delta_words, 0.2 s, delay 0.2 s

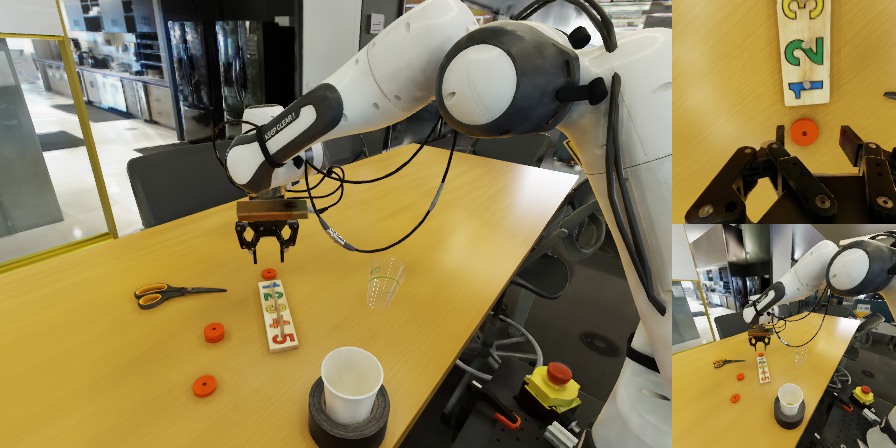R -137 452 721, 0 100 0, -98 0 -21, 58. Camera 516, 2 44 90, 100 -5 0

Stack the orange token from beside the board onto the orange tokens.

R left 6 down 44 away 24 ccw 1 close 1
